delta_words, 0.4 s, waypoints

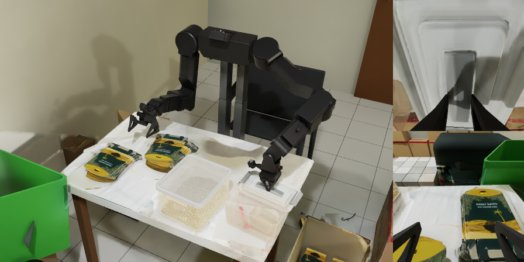R -270 1094 1587, -45 37 -81, -88 -1 48, 99. L 316 1205 1335, 3 100 -6, 56 3 83, 29. Camera 1263, 0 56 83, 100 0 0

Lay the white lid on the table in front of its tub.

R right 1 near 2 L right 1 down 14 near 8 tipnear 1 close 10
